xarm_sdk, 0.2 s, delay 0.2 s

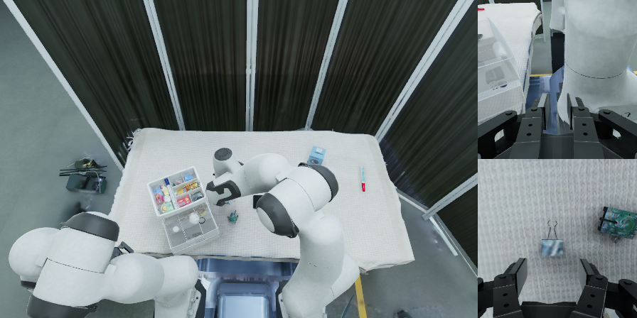R 426 67 82, 0 0 -100, -99 12 0, 52. L 77 380 189, -7 -89 -46, -100 8 0, 20. Camera -161 -24 1243, 56 3 -83, 3 -100 -2
right.set_servo_cartesian([426.4, 66.9, 82.2, 179.9, 0.1, -97.1])
right.set_gripper_position(518)
left.set_servo_cartesian([77.1, 380.0, 188.5, -179.9, -62.8, -94.5])
left.set_gripper_position(202)

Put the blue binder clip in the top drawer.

right.set_servo_cartesian([428.5, 67.8, 81.0, 180.0, 0.1, -97.2])
right.set_gripper_position(517)
left.set_servo_cartesian([77.2, 380.0, 188.6, -179.7, -62.8, -94.6])
